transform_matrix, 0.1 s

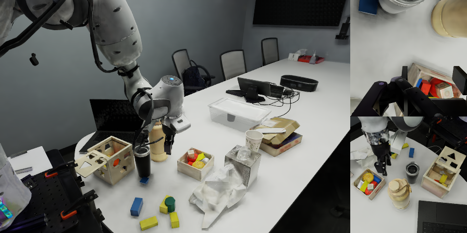R 577 -41 147, 13 23 -97, 75 61 24, 66. Camera 116 -632 675, 57 69 -45, 76 -65 -2
matrix: -0.646 0.752 0.128 0.577 0.758 0.612 0.228 -0.041 0.093 0.244 -0.965 0.147; gripper: 0.066

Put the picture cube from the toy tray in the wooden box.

matrix: -0.641 0.755 0.139 0.631 0.762 0.605 0.230 -0.053 0.089 0.253 -0.963 0.127; gripper: 0.065
